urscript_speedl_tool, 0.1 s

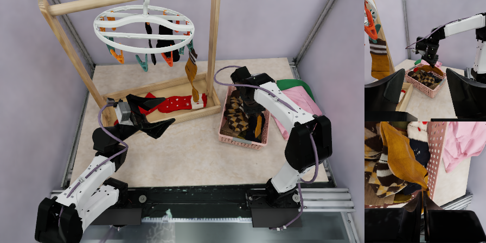R 275 803 474, 40 86 31, 92 -37 -14, 4. L -80 604 377, 84 -40 36, 39 -2 -92, 83. Camera 955, -4 88 48, 100 4 0

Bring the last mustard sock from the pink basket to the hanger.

speedl(in_tool([0.010, 0.037, -0.083, -0.38, 0.47, -0.42]), a=5) # right
rq_move(255) # right
speedl(in_tool([0.000, 0.000, 0.000, 0.00, 0.00, 0.00]), a=5) # left
rq_move(10) # left
